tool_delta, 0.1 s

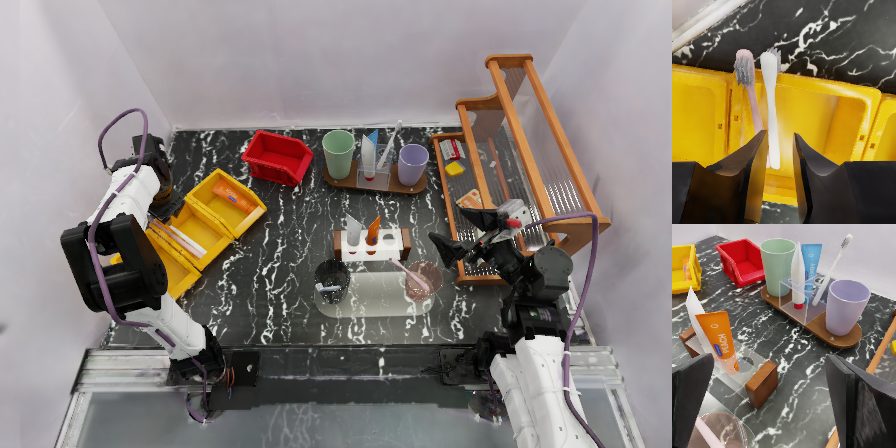R 224 622 369, -60 -5 80, 80 1 60, 90. L -441 744 471, -46 86 21, 48 5 87, 16. Camera 849, -2 86 51, 100 2 0

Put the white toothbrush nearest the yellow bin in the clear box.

R500500500500500500501 L500495511501499503499
